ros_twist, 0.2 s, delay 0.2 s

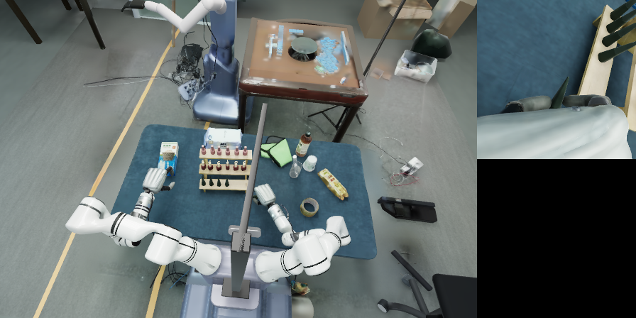R 367 -48 99, 11 56 -82, 83 41 39, 14, tips -2 103 116, -12 121 140, -19 82 91, -37 86 78, -52 84 64. L 324 334 303, 46 -40 -79, 89 23 40, 26, tips -30 93 117, -27 116 153, -7 83 92, 3 93 75, 22 92 73. Camera -185 -1 1327, 54 4 -84, 10 -99 2

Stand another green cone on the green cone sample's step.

right_twist: {linear: {x: 0.125, y: 0.177, z: 0.022}, angular: {x: 0.78, y: 0.53, z: -0.22}}
right_gripper: {position: 0.000}
right_thumb: {thumb_x: 0.000, thumb_y: 0.000, thumb_z: 0.000}
right_index: {index_x: 0.000, index_y: 0.000, index_z: 0.000}
right_middle: {middle_x: 0.000, middle_y: 0.000, middle_z: 0.000}
right_ring: {ring_x: 0.000, ring_y: 0.000, ring_z: 0.000}
right_little: {little_x: 0.000, little_y: 0.000, little_z: 0.000}
left_twist: {linear: {x: 0.000, y: 0.000, z: 0.000}, angular: {x: 0.00, y: 0.00, z: 0.00}}
left_gripper: {position: 0.031}
left_thumb: {thumb_x: 0.000, thumb_y: 0.000, thumb_z: 0.000}
left_index: {index_x: 0.000, index_y: 0.000, index_z: 0.000}
left_middle: {middle_x: 0.000, middle_y: 0.000, middle_z: 0.000}
left_ring: {ring_x: 0.000, ring_y: 0.000, ring_z: 0.000}
left_little: {little_x: 0.000, little_y: 0.000, little_z: 0.000}
